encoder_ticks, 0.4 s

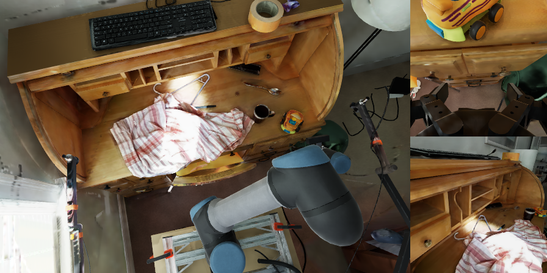R joints -261 -54 116 -160 -61 -73, 342 -514 168, 50 -4 -87, -9 -100 0, 85. Camera 153 36 1260, 32 -9 -94, -26 -96 0
-917,1433,3369,223,1354,1215,85

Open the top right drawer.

-932,1489,3314,241,1381,1176,85
